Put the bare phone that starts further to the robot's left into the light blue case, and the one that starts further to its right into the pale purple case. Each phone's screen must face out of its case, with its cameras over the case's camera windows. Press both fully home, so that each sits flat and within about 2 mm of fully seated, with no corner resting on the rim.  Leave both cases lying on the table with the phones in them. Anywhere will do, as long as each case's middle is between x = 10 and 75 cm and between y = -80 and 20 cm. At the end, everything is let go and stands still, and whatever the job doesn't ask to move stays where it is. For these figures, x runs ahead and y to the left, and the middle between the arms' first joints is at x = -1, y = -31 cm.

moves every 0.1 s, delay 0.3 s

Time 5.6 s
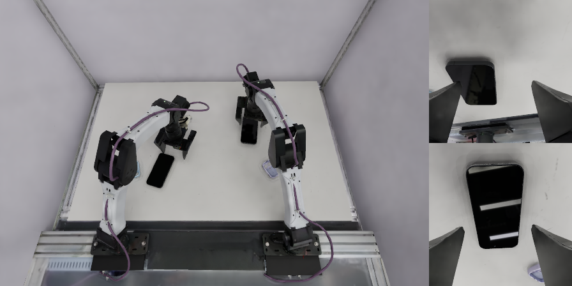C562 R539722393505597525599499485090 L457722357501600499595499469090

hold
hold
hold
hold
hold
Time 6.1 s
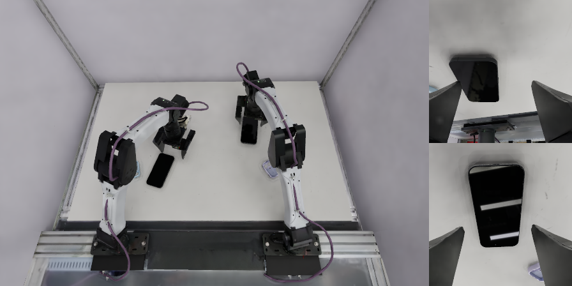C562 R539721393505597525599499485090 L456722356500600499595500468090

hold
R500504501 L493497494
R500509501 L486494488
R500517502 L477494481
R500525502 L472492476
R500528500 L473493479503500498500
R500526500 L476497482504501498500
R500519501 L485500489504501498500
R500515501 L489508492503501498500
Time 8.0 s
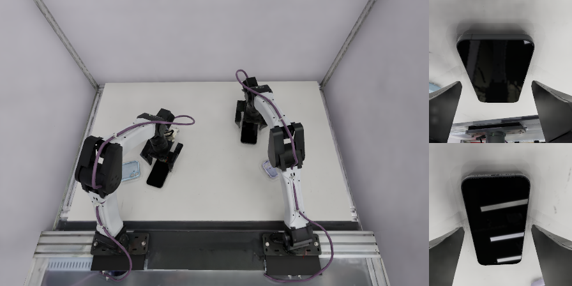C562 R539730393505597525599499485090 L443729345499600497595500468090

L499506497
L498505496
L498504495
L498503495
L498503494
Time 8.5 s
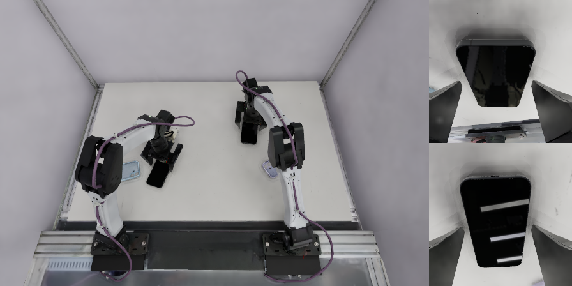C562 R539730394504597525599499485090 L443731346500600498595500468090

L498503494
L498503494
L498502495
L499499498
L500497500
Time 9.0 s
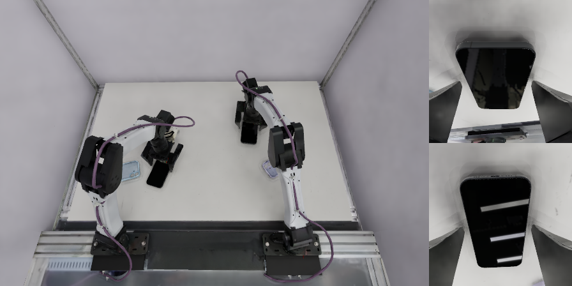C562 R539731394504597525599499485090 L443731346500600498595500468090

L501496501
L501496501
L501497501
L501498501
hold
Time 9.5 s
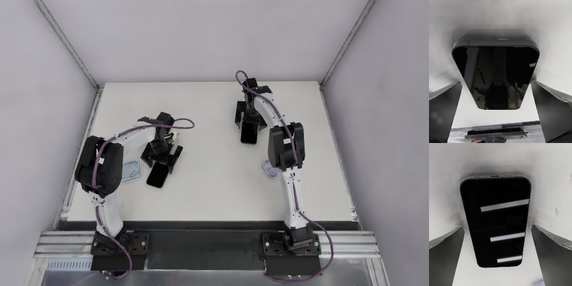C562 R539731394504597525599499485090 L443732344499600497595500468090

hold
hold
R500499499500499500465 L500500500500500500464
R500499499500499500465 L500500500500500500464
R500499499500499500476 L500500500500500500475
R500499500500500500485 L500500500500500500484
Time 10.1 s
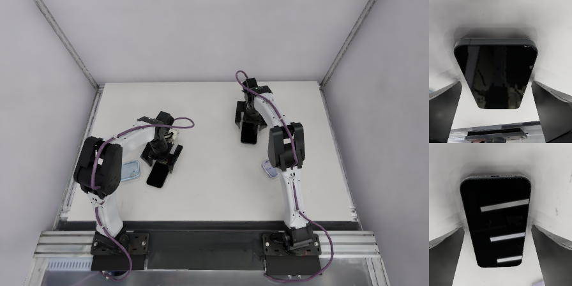C562 R539731394504597525599499485090 L443732345500600499595500468090

R500499500500500500485 L500500500500500500484
R500499500500500500484 L500500500500500500484
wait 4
R500486500 L500488500
R500474499 L500476500
R508464488500506500490 L485463498499510500490
R515455482502512501490 L471452497499520499490
R522460473503518501490 L451459496499531499490
R528462469505523501490 L436472492498538500490
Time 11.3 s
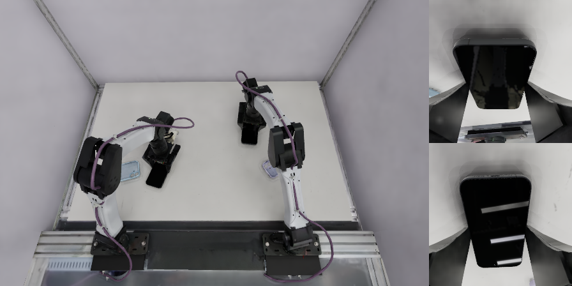C562 R539730392505597522599498486071 L443730344499600498595500468071

R531468468507526500490 L429487488497542501490
R531476470509529499490 L426498482494545502490
R534482467509532499490 L430501483494547502490
R537484464509535498490 L434499488495548501490
R541484462509537498490 L455501494497548501490
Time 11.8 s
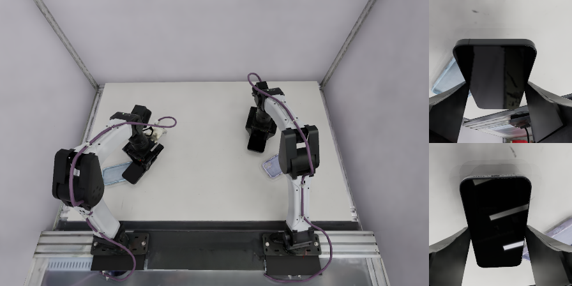C562 R547723378508598515595497470071 L426719344500600501583500444071

R543484461510538497490 L475504499497547501490
R538488468510534497490 L493509501497537501490
R533494473509530497490 L501512504498526500490
R521499489508521497490 L503509504499515500490
R513503499507514497490 L503506503500509500490
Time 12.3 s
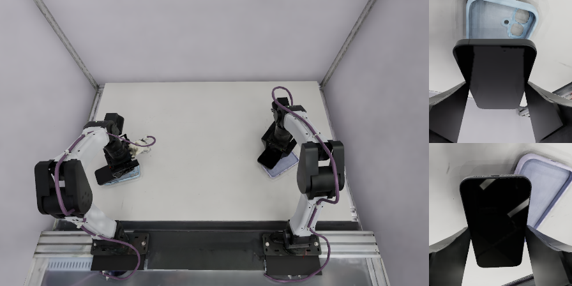C562 R563721355516598510574495433071 L403720338497600496543498410071

R507501508506508497490 L503504502499505500490
R505497511507505497490 L502503500499504500490
R505495510506504497490 L502502500498503500490
R504495508505503497490 L502502500498503500490
R505494507504503497490 L502502499
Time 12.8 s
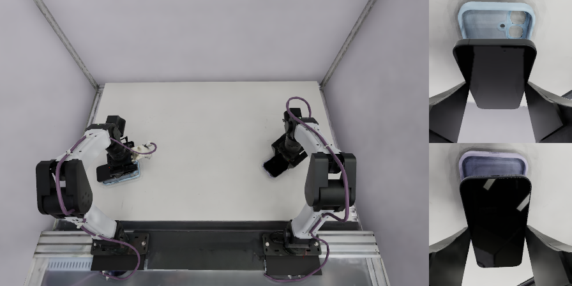C562 R569723348519598508559496420071 L403722339497600497530498404071

R504494507504503497490 L502502499
R504494506504503498490 L501502499
R503495506504502499490 L500502499
R502495504503501499490 L500502499
R501497503
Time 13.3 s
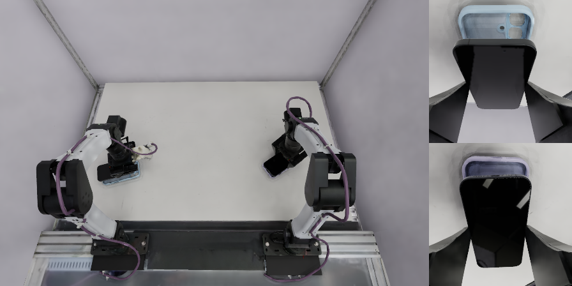C562 R570723349520597510558497418071 L403722339497600497527498404071

hold
hold
hold
hold
hold
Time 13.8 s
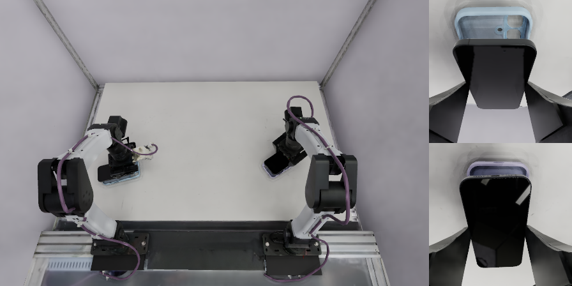C562 R570721350522597513556498417071 L403723339497600495527496404071

L500498501
L500498502
L500499502
L500499502
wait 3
R501502501500501500490 L502501502502500500490
R502504501501503500490 L504503502
R503507501502504499490 L505507503503500500490
R503510501502505499490 L505510503503500500490
R503510499501504499490 L503510501
R503511497500503499490 L501512497
R503512498 L500515494
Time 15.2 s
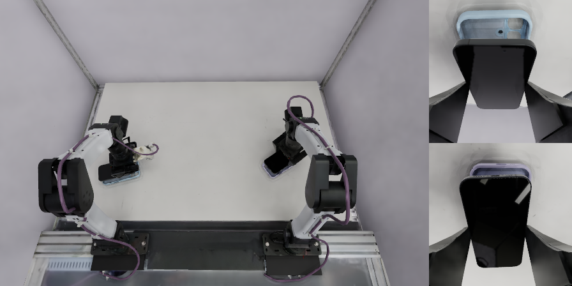C562 R570721351522597514556500417071 L404722339497600496526497403071

R503514497 L500517493
R502513496 L500516493
R502514496 L500515494
R502514495 L500514494
R502513495498502500490 L500513494
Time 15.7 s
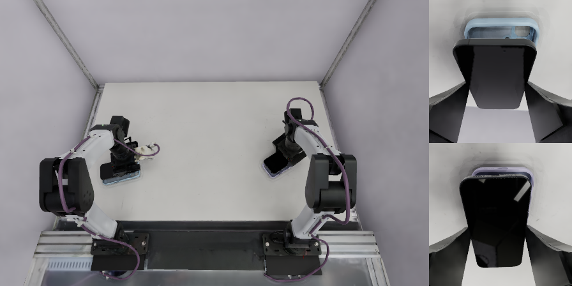C562 R571723352522596516555501416071 L405724341497600499525500403071

R502512495497502500490 L500511493
R502511495497502500490 L500510493
R502510495497502500490 L500509492
R502510495497502500490 L500509492
R502509495497501500490 L500509492
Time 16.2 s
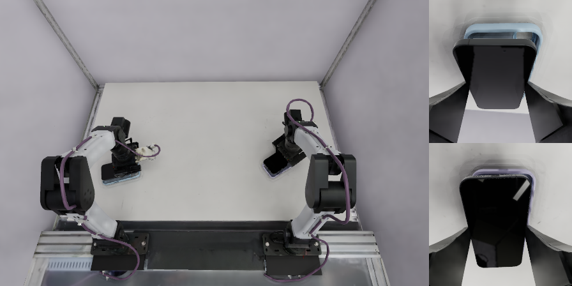C562 R571725352522596517554502416071 L405726341497600499525500403071

R501507496 L500507493
R500503498 L500504497
hold
hold
hold
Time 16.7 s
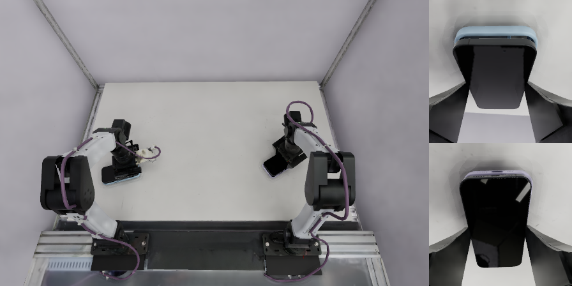C562 R571727351522596514553500415071 L405728340497600498526499403071

hold
hold
R500499500500500500516 L500500499500500500515
R500499500500500500516 L500500499500500500515
R500499500500500500514 L500500499500500500514
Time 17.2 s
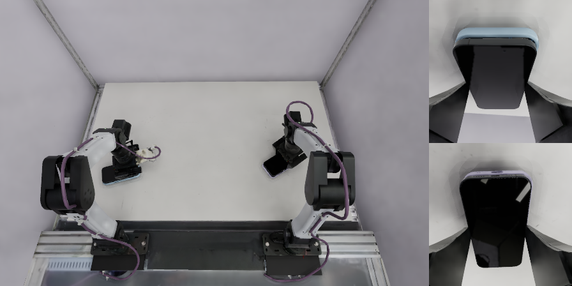C562 R571727351522596514553500415071 L405728340497600498526499404071

hold
hold
hold
hold
R500499500 L501499500
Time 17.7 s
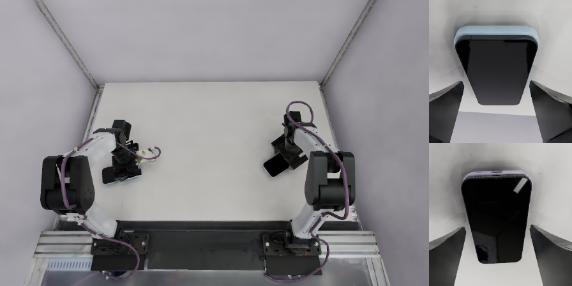C562 R571727351522596514553500415086 L404728340496600498526499404085

R500498500 L501498500
R499495499499500501500 L500495500
R498493498498500503500 L498492500
R496492497497500505500 L497491499
R494491498497500506500 L495491499
R494492500499500506500 L495491500
R494494501500499505500 L496491501
R494495502500499504500 L497492501
R495495502500499503500 L497492501
R496495502500499503500 L497493502
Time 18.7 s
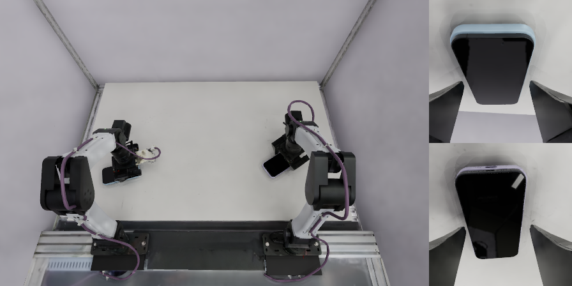C562 R571726349521597511553498415086 L404728339496600497526498404085

R496495503501499503500 L497493502
R497495504 L497493502
R498496503 L498495502
R499497502 L499496503
L500498504
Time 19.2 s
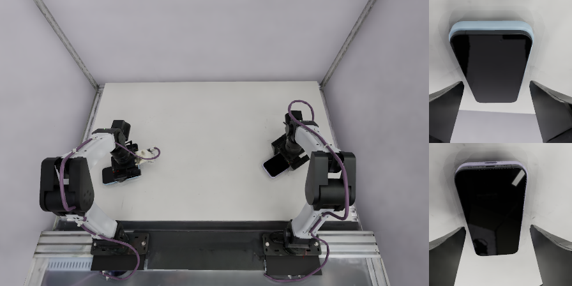C562 R570726349518598510553499415086 L404727338496600497527498404085

L501498504
L501499503
hold
hold
hold
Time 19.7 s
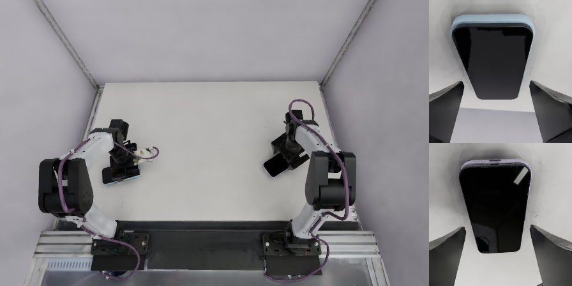C562 R570725349517598510553500415086 L403726339496600498526499403085

R504501503 L499501501500500500460
R507503505 L499502500500500500460
R508506506 L499503500500500500472
R507509506 L499505500
R504511505 L499509500
R501511504 L499512500
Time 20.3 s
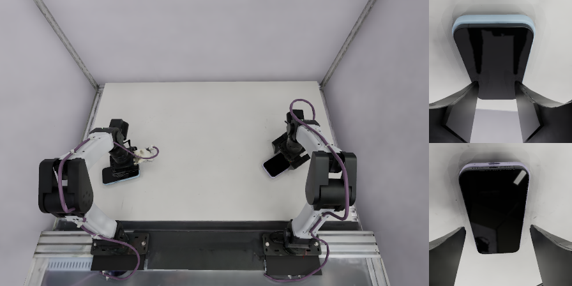C562 R571725350517598511553500415086 L404726339497600498526499403047

R500511503 L500517498
R500511502 L500522494
R500511502 L500522491
R499511501 L500523490497500500500
R499510501 L500522491
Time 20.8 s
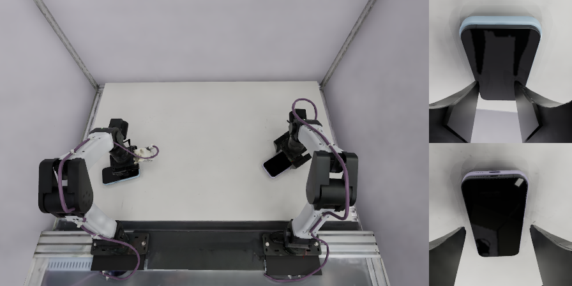C562 R572725351517598512553501415086 L403726340497600501526501403046

R499506500 L500524490497500500500
R499502500 L500524489496500500500
L500525488496500500500
R499501498 L501526488495500500500
R500501498 L501528487495500500500
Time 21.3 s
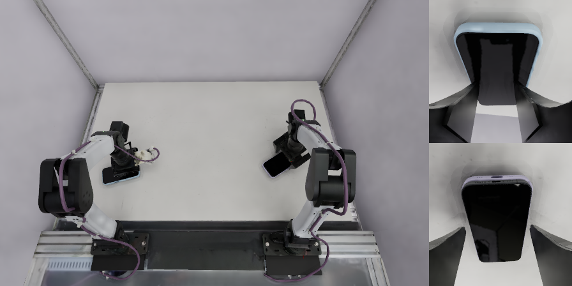C562 R572727352517598511553501415086 L403729340497600502526502403046

R500501498 L501528487495500500500
R500501498 L501528487495500500500
R500501498 L501528487495500500500
R500501498 L501528487495500500500
R500501498 L501528487495500500500
R500501498 L501528487495500500500
R500501498 L501528487495500500500
R500501498 L501528487495500500500
R499501498 L501528487495500500500
R500501498 L501528487495500500500
R500501498 L501528487495500500500
L501528487495500500500
L501528487495500500500
L501528487495500500500
L501528487495500500500
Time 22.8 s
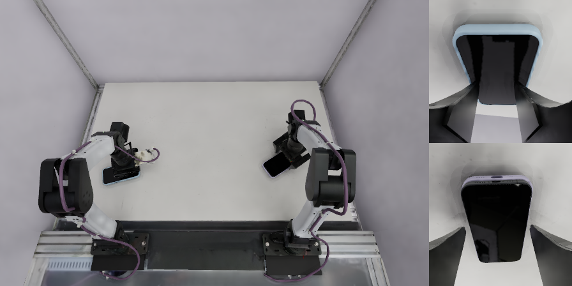C562 R572728351517598511553500415086 L403729340497600502526502403046

R500500500500500500469 L500513492495500500500
R500501500500500500469 L499499496495500500500
R500501500500500500478 L501487496495500500500
R500501500500500500485 L502478498496500500500
R500500501500500500485 L502480497497500500500
R500500501500500500485 L506481494497500500500
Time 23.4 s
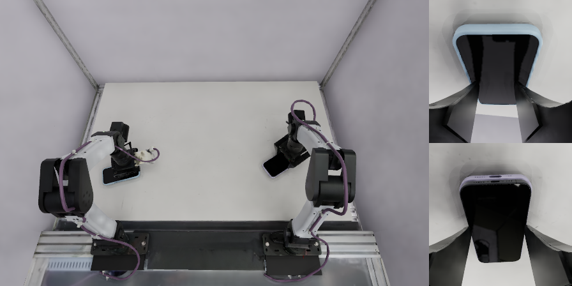C562 R572728351517598511553500415071 L403729340497600501526502403046

L508483493497500500500
L510483495
L510485497
L509490496
R500499500 L509492496
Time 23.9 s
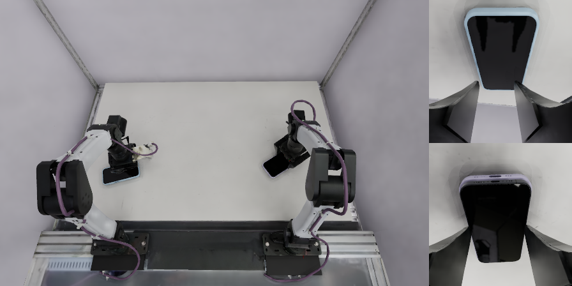C562 R572728351517598511553500415071 L404721341497600500526501403046

L509493496
R499498500 L511493498
R499498500 L510493499
R498498499 L508495498
R498498499 L506497498
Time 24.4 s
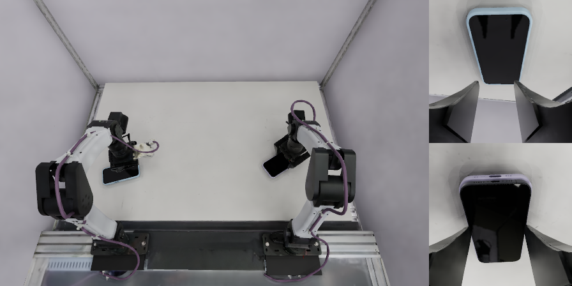C562 R572728351517598511553500415071 L406717341497600499525499403046

R499499499 L505499497
R499500498 L505499498
L505499499
L505499499
L504499499
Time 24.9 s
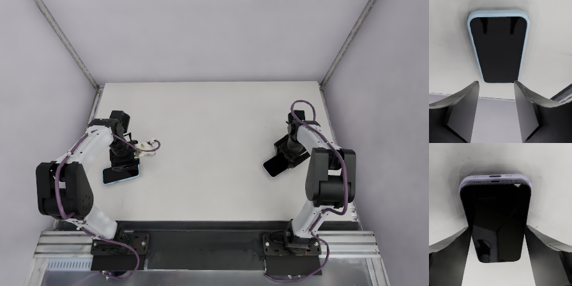C562 R572728351517598511553500415071 L407716341497600498525499403046

L502499500
hold
hold
hold
hold
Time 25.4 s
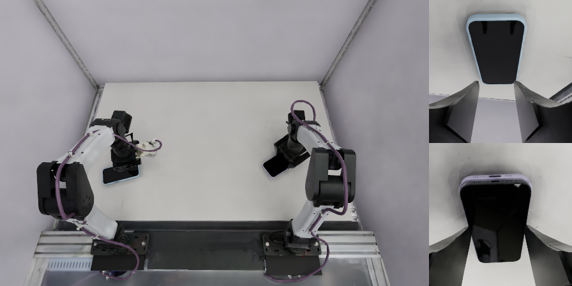C562 R572728351517598511553500415071 L408716341497600498526499403046

hold
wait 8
R499499499500500500516
R500499500500500500516
R500499500500500500514
R501498503
